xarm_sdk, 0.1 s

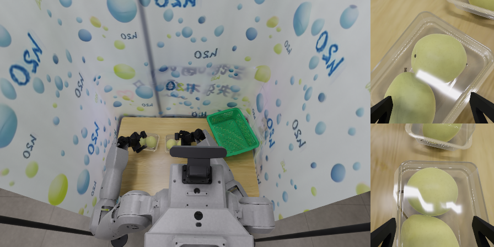R 508 103 87, 9 69 -72, 99 4 15, 84. L 501 352 89, 43 -41 -80, -83 -53 -17, 83. Camera -115 30 1343, 53 2 -85, 3 -100 -1
right.set_servo_cartesian([508.2, 103.4, 87.0, 168.0, -42.5, 100.2])
right.set_gripper_position(798)
left.set_servo_cartesian([500.6, 352.4, 89.4, -168.0, -34.7, -64.1])
left.set_gripper_position(788)

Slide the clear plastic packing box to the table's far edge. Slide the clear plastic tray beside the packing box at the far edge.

right.set_servo_cartesian([543.6, 100.0, 83.1, 168.1, -42.1, 99.2])
right.set_gripper_position(797)
left.set_servo_cartesian([529.2, 348.2, 82.7, -168.7, -33.8, -64.7])
left.set_gripper_position(790)
